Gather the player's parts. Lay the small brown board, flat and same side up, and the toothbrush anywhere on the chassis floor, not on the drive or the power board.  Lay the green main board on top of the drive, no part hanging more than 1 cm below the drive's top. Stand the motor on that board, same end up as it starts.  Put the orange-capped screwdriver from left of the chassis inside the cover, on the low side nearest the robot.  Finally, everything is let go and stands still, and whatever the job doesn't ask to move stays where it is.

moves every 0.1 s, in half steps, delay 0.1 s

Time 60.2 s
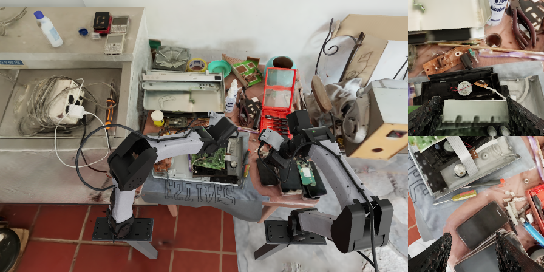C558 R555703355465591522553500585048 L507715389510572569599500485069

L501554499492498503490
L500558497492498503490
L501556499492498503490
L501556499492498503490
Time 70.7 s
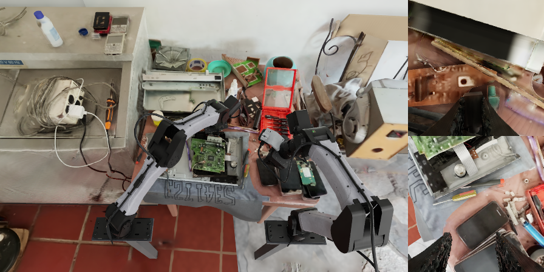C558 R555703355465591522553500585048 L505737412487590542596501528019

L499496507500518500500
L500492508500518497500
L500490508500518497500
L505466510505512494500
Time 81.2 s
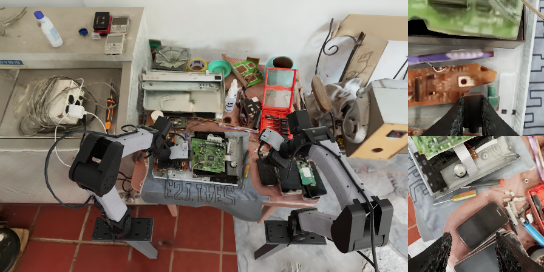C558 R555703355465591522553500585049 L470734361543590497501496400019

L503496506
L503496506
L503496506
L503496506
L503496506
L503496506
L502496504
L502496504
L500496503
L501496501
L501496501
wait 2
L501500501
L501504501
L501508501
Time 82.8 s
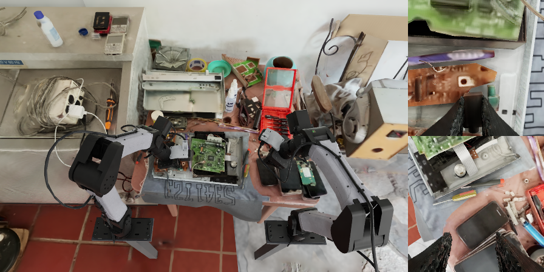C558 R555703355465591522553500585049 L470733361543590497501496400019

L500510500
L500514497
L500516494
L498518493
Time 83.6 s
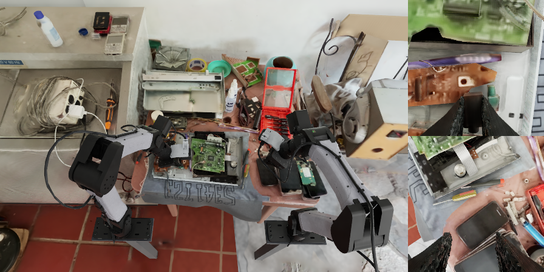C558 R555703355465591522553500585049 L471733363545589500501499400019

L495524485493500502500
L495524485492500503500
L494524483492500503500
L494524483492502503500
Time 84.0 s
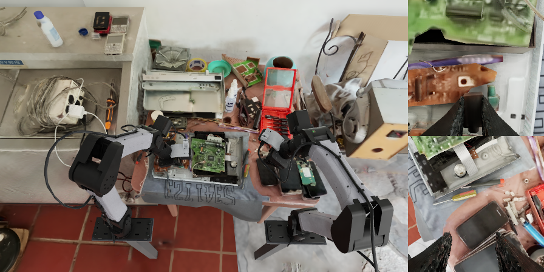C558 R555703355465591522553500585049 L471733364545589501501500400019

L494524483492502503500
L494520486492500503500
L497512492
L498508493
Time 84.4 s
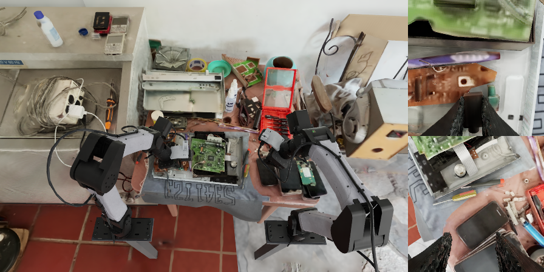C558 R555703355465591522553500585049 L471735362544590499501498400019

L498508493
L500500500500500500500
hold
hold
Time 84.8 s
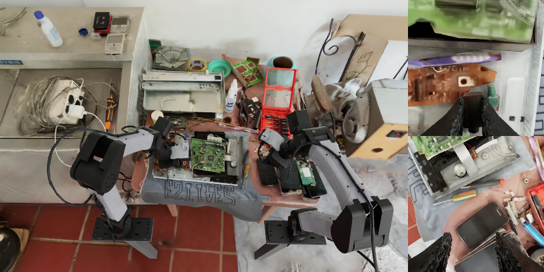C558 R555703355465591522553500585049 L471735363545589499501498400019

hold
L500500500500500500521
L500500500500500500521
L500498500500500500514
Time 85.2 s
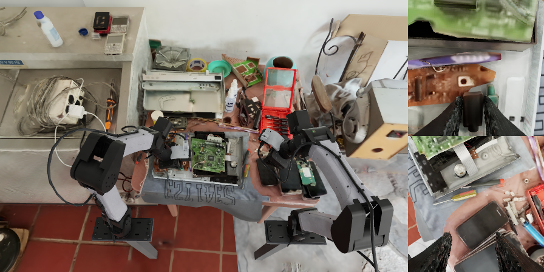C558 R555703355465591522553500585049 L471735362545590499501498400032

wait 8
L500494503
L500492503
L499470501
L499446501
L497418503
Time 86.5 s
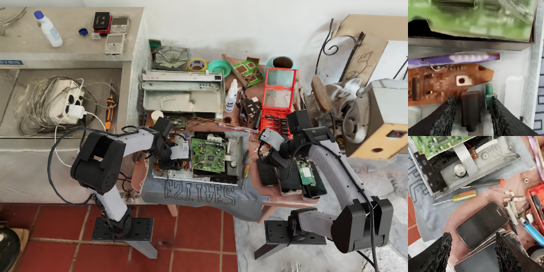C558 R555703355465591522553500585049 L471735362544590497501497400039

L499394507
L489390503
L477396495
L466422490503482500500
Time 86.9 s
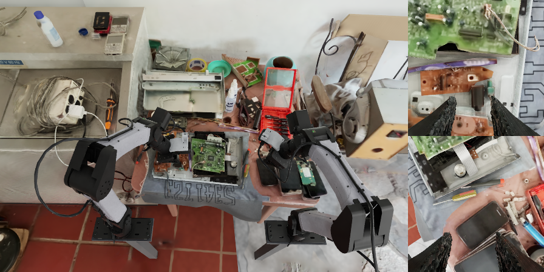C558 R555703355465591522553500585049 L471722364545589500502499400039

L459444489507464498500
L446464491513440498500
L431482498517424499500
L421492514521412501496
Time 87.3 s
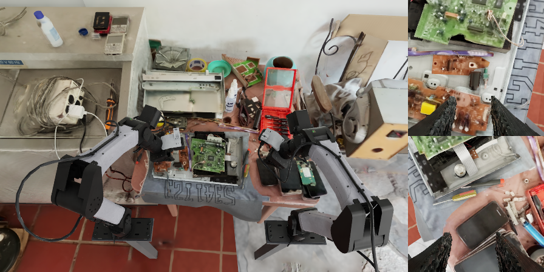C558 R555703355465591522553500585049 L464714361545589510519501402039

L419488531528406499500
L417486540531404499495
L414484543534402499500
L411482546535400500500
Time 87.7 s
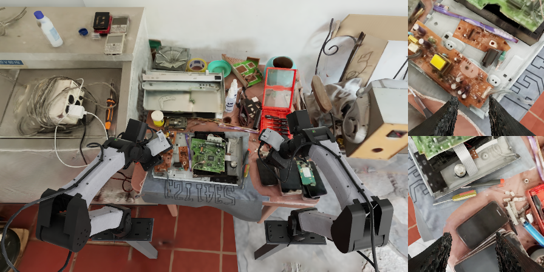C558 R555703355465591522553500585049 L452715360535587534557508419035

L410480545537400499500
L411482546537398499500
L414482543540396498500
L418494544537408499495
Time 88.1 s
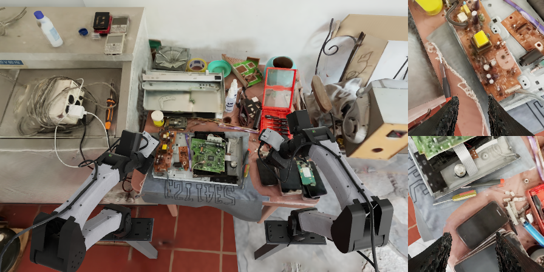C558 R555703355465591522553500585049 L441716362514583553587516452034

L423500545537422499495
L438522552533446500500
L456542557530464500500
L470538554524478500500
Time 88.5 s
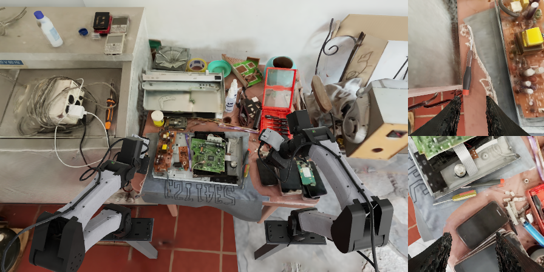C558 R555703355465591522553500585049 L432723364495579561597519483030

L482518552524486500500
L491482551530490500500
L495470547530492500500
L491474533523492502500
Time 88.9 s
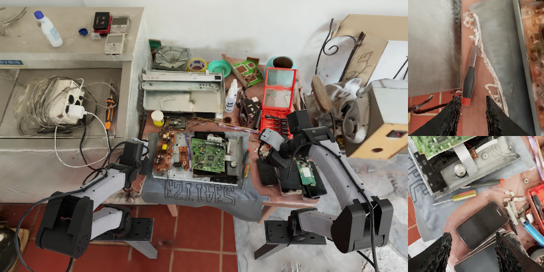C558 R555703355465591522553500585049 L430731367493579562597519487030

L490478526517492502500
L488482522513492504500
L488484519513492504500
L488486516511492502500
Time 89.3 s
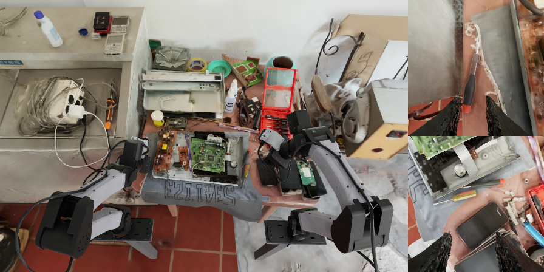C558 R555703355465591522553500585049 L430729369493576565598519489030

L491488513509494502500
L495492506504496501500
L497496503
hold
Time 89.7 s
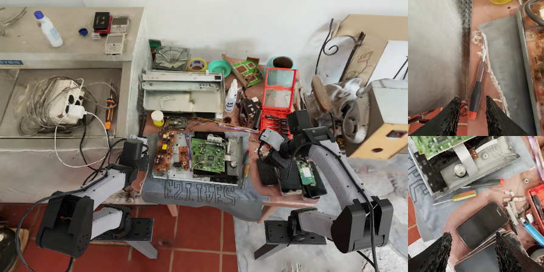C558 R555703355465591522553500585049 L429728370490573568598521492030

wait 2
L499500507
L496500513
L498502517
L502500518
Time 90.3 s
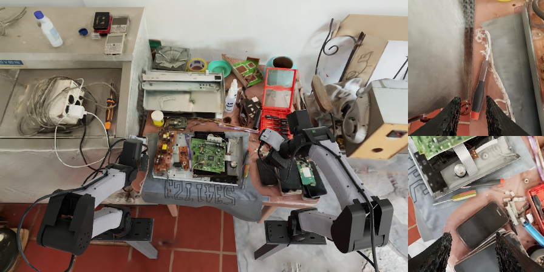C558 R555703355465591522553500585049 L428729371488574566598521494030

L508502518504504498500
L509504517506504497500
L510510512504506498500
L507516507504506498500
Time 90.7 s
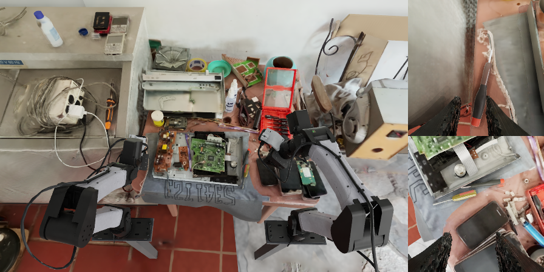C558 R555703355465591522553500585049 L427730372488573567598521495030

L507522501
L507522501
L507520504
L507518504501506499500
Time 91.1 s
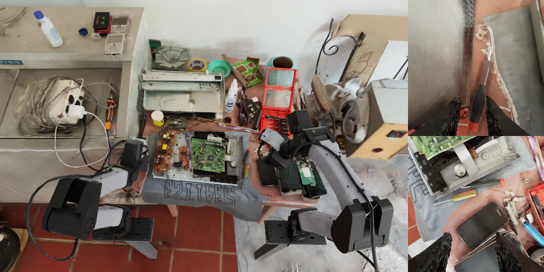C558 R555703355465591522553500585049 L427734372488573567598520496030

L507514504
L509506502500506500500
L509502502500506500500
L508502500500506500500
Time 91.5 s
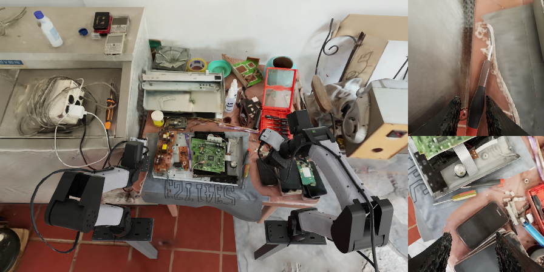C558 R555703355465591522553500585049 L427735373488573568598520496030

L508502500500506500494
L507504498500506500494
L507504495497506500500
L507506495497506500500
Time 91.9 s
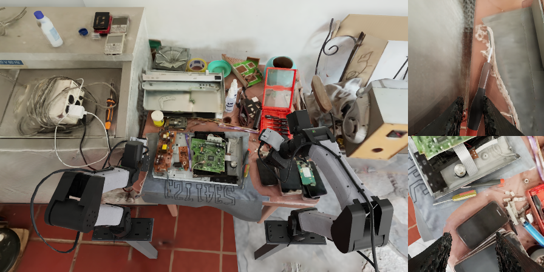C558 R555703355465591522553500585049 L427735373488572568598520496024

L506504497
L503504497
L503504497497502500493
L501504499499502499493
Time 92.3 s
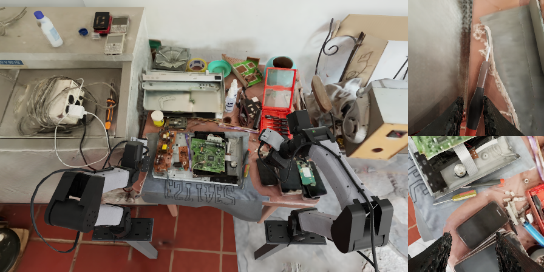C558 R555703355465591522553500585049 L428735373489572568598520494023

L501502499
hold
hold
hold
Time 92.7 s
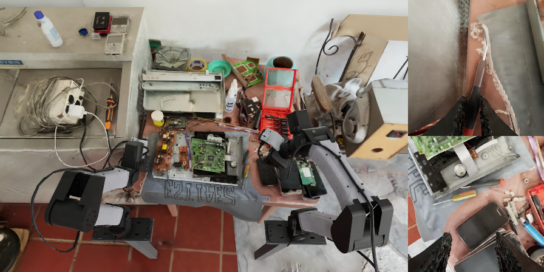C558 R555703355465591522553500585049 L428736373490573568598520493018

L499500499500498500483
L499500499500498500483
L499500499500498500487
L499500499500498500488
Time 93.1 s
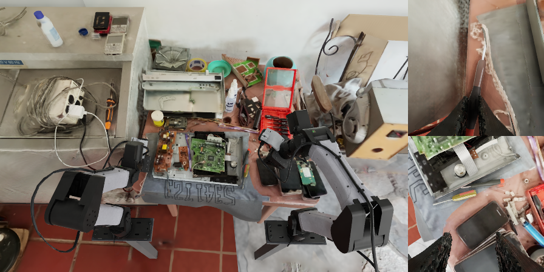C558 R555703355465591522553500585049 L428736373490573568598520493014

L499500499500498500488
L503490497
L504480496
L507452490
L512426487
L518402489
L515398487
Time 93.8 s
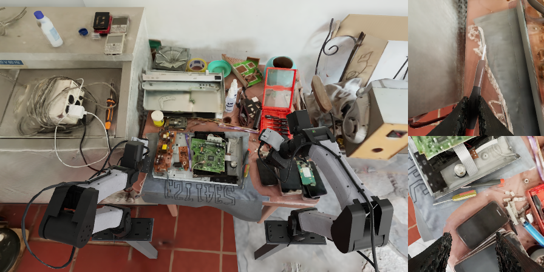C558 R555703355465591522553500585049 L430730371492573568598519491014

L518410489497490503490
L521418492496484502490
L542426525501468496490
L557430556510454490490
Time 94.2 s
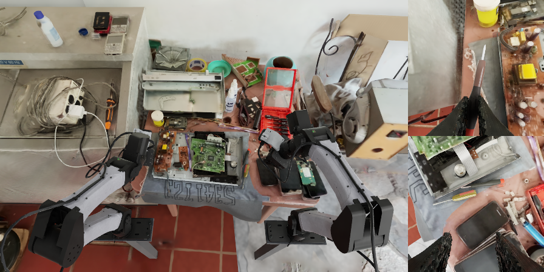C558 R555703355465591522553500585049 L437715372493571570598518492014

L569442591515440487490
L568450609521430484490
L560454626529424480490
L553460637536422479490
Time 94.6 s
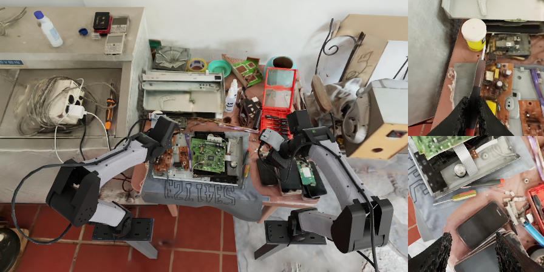C558 R555703355465591522553500585049 L452709386483571569598512513014

L546474638535422480490
L545482637532424480490
L545484634532426480490
L543486627529426483490
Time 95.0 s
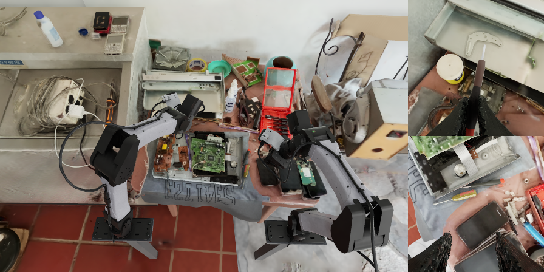C558 R555703355465591522553500585049 L465708411467564569588495546014

L531502599524436489490
L518518574517444494490
L500546535504460504490
L496564519499474510490
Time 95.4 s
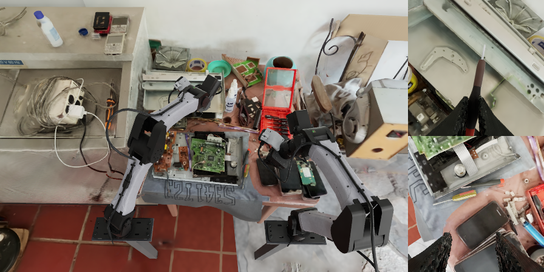C558 R555703355465591522553500585049 L475708433456560567570475567014

L487562499495484514490
L487548496498490514490
L489520498500494511490
L490502499503494511490
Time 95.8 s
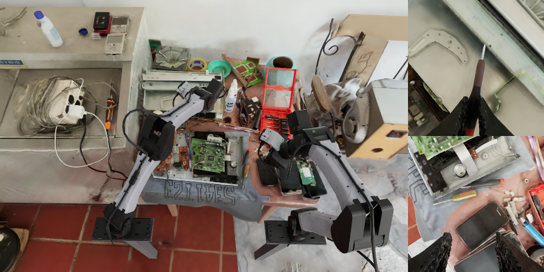C558 R555703355465591522553500585049 L476718434452561563565477572014

L490500496502494513490
L488500495502494513490
L490500496503496511490
L490502496500496511490
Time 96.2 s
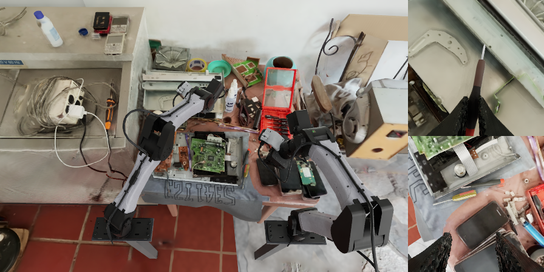C558 R555703355465591522553500585049 L476718435451560563565477573014

L493504496499496510490
L496506496499498507490
L496502496
L496498496
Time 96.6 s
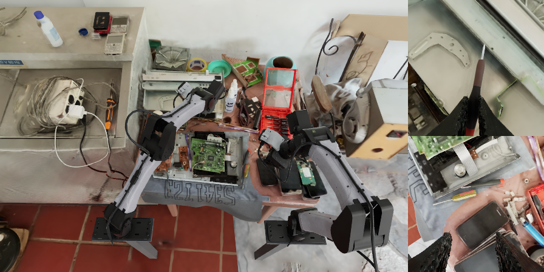C558 R555703355465591522553500585049 L475718435448558563564479573013

L496498496
L497498497
L497498497
L499496499
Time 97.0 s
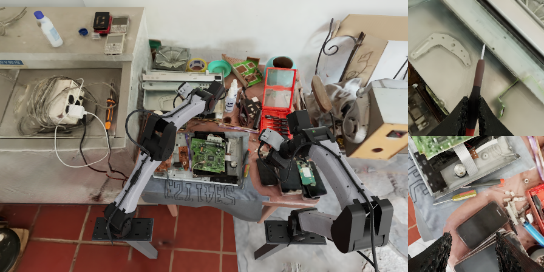C558 R555703355465591522553500585049 L475719434447558562565479574013

L499496499
L500492500
L501490501
L501490501
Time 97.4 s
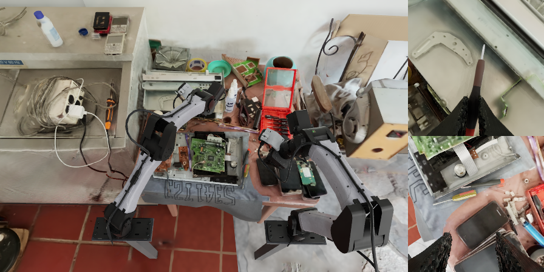C558 R555703355465591522553500585049 L474719434447558562565480574013

L501490501
L501490501
L501490501
L501490501
L501490501
L501490501
L501490501
L506496503505496494490
L510500501511492488490
L511502502512492487490
L513508504511492488490
L512514505508494491490
L510516504507496493490
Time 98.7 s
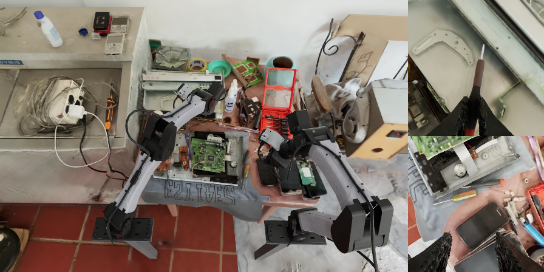C558 R555703355465591522553500585049 L474719434447558562561475575013

L510522507504498496490
L510528507
L509532508
L510536510
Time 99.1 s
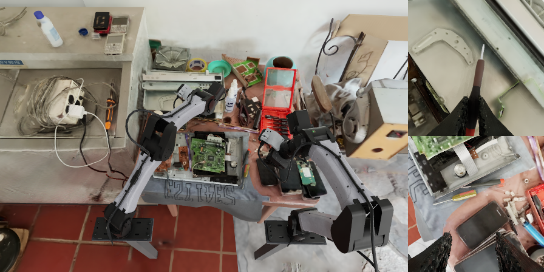C558 R555703355465591522553500585049 L475719434447558562560473576013

L509538508
L509542508
L506544508
L506546508
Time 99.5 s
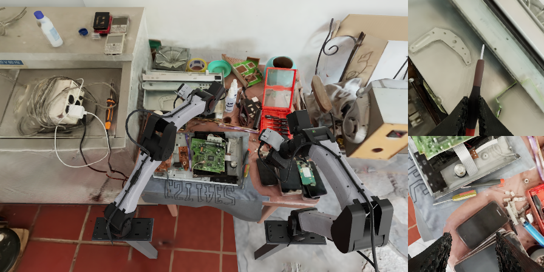C558 R555703355465591522553500585049 L475719435448558563559472575013

L506548508
L505550507
L505552507
L505552507
